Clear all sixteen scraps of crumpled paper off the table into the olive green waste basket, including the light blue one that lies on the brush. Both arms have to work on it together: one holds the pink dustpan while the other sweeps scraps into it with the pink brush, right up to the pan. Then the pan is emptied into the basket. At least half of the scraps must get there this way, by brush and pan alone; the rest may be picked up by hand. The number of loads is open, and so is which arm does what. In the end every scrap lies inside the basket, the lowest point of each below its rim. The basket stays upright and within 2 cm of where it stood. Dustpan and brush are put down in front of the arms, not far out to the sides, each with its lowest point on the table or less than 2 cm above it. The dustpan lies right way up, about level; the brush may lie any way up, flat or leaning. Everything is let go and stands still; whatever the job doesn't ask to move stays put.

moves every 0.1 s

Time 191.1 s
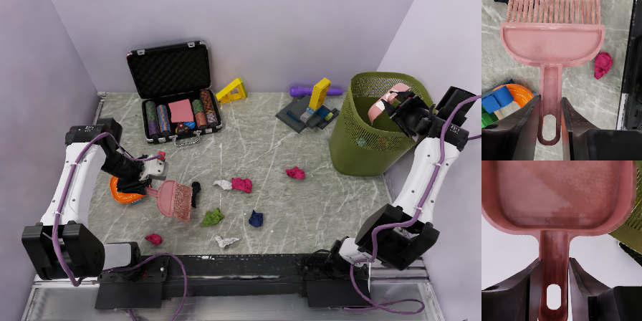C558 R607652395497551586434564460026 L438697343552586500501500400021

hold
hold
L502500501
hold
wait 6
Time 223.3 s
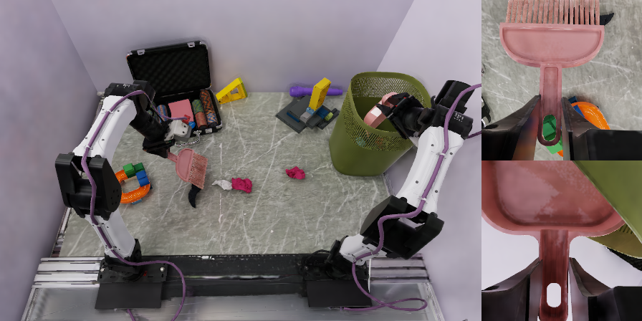C558 R605656394492564577430551450026 L448698375549587496493499400021

R508481510508506500490
R507482508508503497490
R506483508508502495490
R506485507507501495490
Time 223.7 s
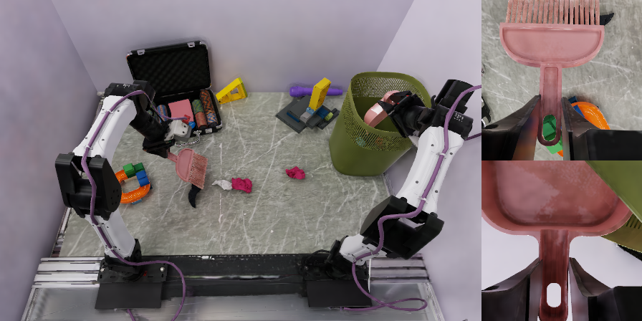C558 R606654395493562578427551454026 L448698375549587496493499400021

R504487505506501495490
R503491503504501496490
R502494502502501497490
R501497501
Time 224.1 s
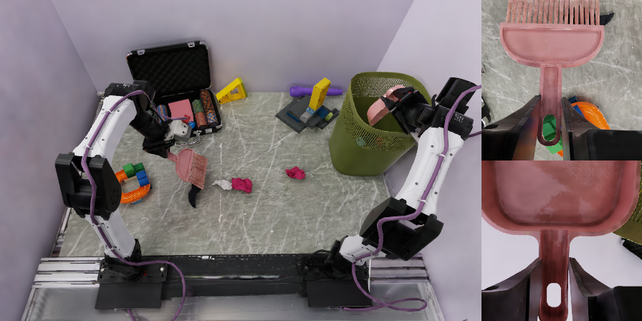C558 R607652396496558581428555457026 L448698375549587496493499400021

hold
hold
hold
hold
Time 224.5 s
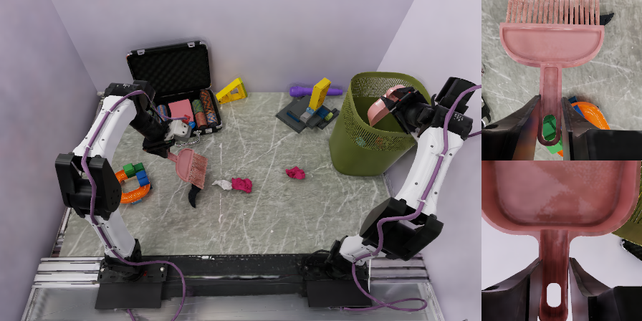C558 R607652396497559581429555457026 L448698375549587496493499400021

hold
hold
hold
R500503500
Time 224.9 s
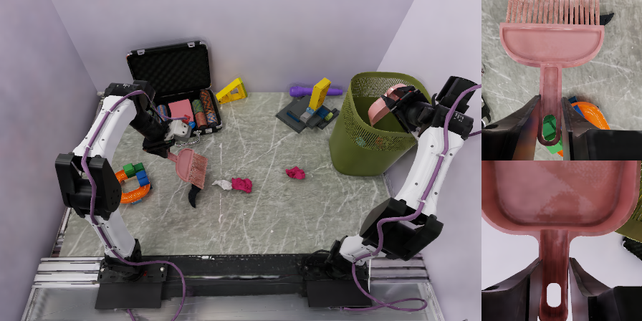C558 R607651396497558581429556458026 L448698375549587496493499400021

R500503500
R500504500
R500503500500488484490
R500503500501476467490
R500503500502466452490
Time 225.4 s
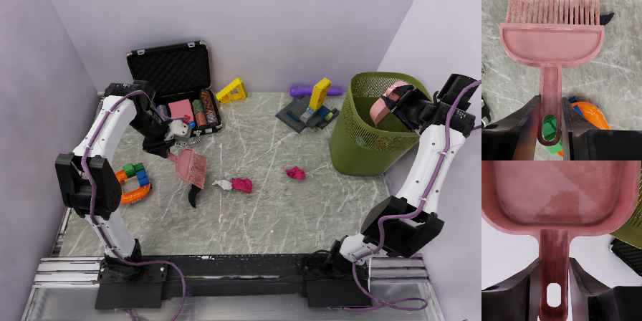C558 R607650397497558581442565451026 L448698375549587496493499400021

R501504499503460444490
R499506497503457441490
R500507496503456439490
R500507495503456438490
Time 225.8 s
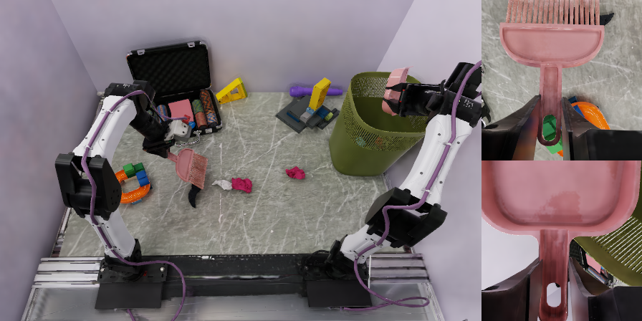C558 R607650397497557582503582443026 L448698375549587496493499400021

R499508495502455437490
R499507496502455437490
R501507497502455436490
R493507492501462451490
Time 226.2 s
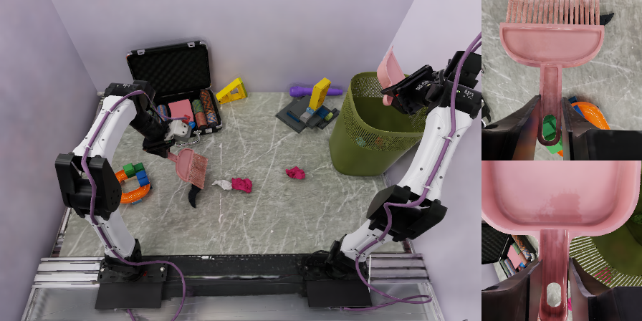C558 R605649397495557582567563460026 L448698375549587496493499400021

R483506487500468466490
R471504481499472479490
R463500477499474485490
R466496478500478490490
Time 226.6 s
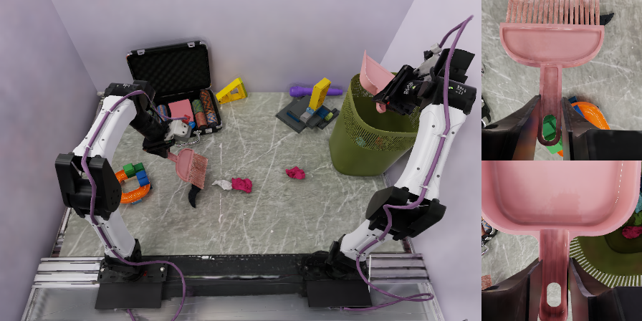C558 R600653394488562578586546477026 L448698375549587496493499400021

R461490476502477491490
R459487474503477492490
R464488477503479494490
R460488476503478494490
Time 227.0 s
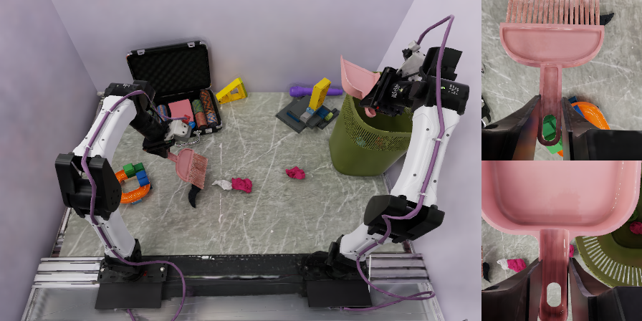C558 R588651389477564573592538496026 L448698375549587496493499400021

R459489475504477494490
R464491478503480495490
R463499474503478495490
R465507472503477495490
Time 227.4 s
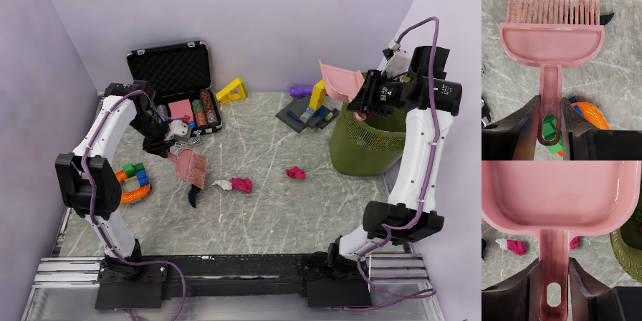C558 R577650384468564569594532514026 L448698375549587496493499400021

R472509476502480496490
R476522477501481497490
R483531481500482496490
R484543481499481496490
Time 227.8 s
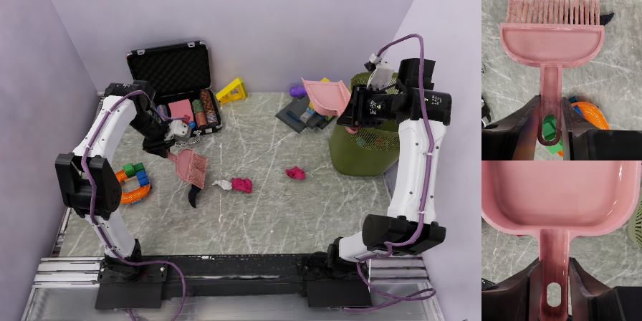C558 R571657376460568561592529528026 L448698375549587496493499400021

R486531487502483497490
R486528490505483497490
R486529490507482497490
R484536486506480496490
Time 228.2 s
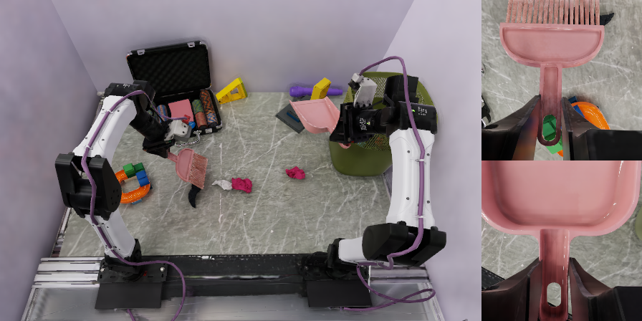C558 R569666372456571555589526538026 L448698375549587496493499400021

R486528489505483498490
R486528490506482498490
R486531490506482498490
R484539485506480497490
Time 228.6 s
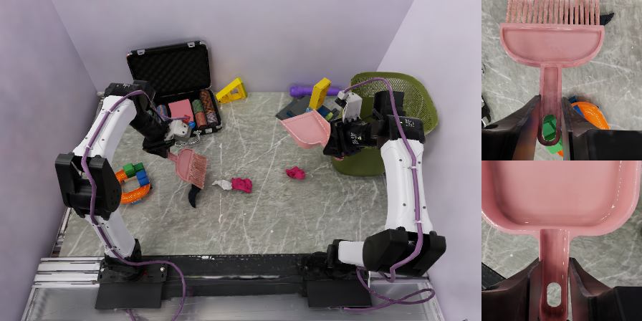C558 R566678367452573548583521552026 L448698375549587496493499400021

R486530488505483498490
R487529489505482498490
R488531489505481497490
R488536486504480497490
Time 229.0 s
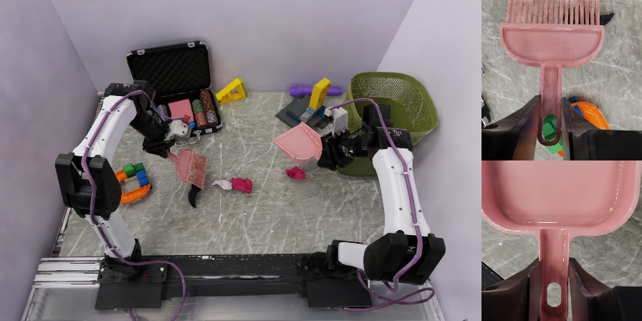C558 R564687364449575543577516562026 L448698375549587496493499400021

R487541482503479496490
R489541483504478496490
R489536485504479496490
R491538485504479495490
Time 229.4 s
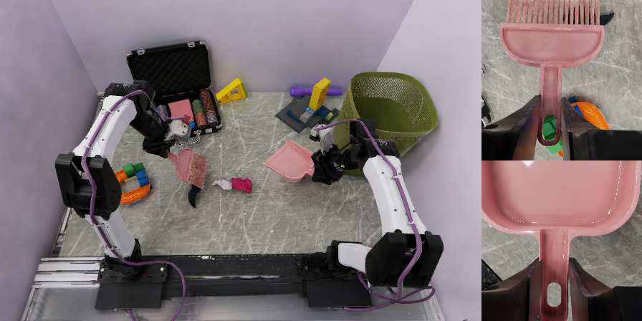C558 R561700358447579531563512576026 L448698375549587496493499400021

R491540484504478495490
R492539484504480495490
R494538484504481494490
R495534487505483495490
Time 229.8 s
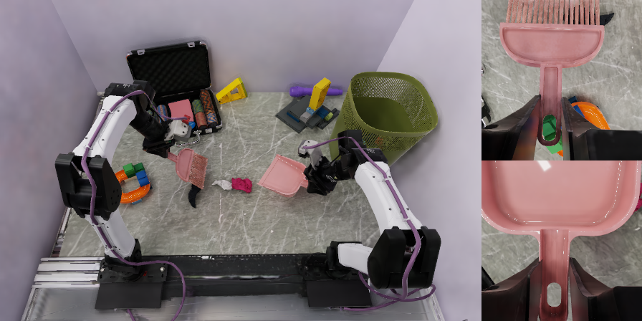C558 R558711353446581522549508587026 L448698375549587496493499400021

R496531488505484495490
R497528489504487496490
R498521491504490497490
R498518494503492497490
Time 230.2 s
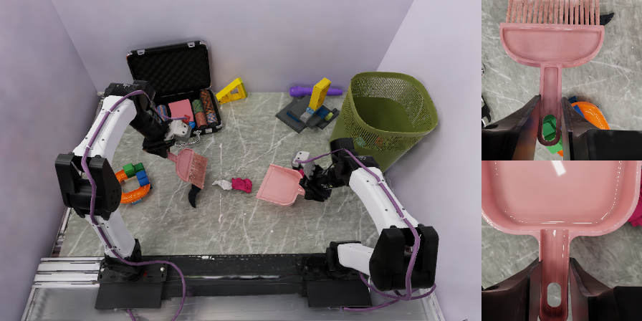C558 R557717351447583519538503592026 L448698375549587496493499400021

R498517496502494497490
R497517496501495497490
R498518495500495498490
R498519495499496498490
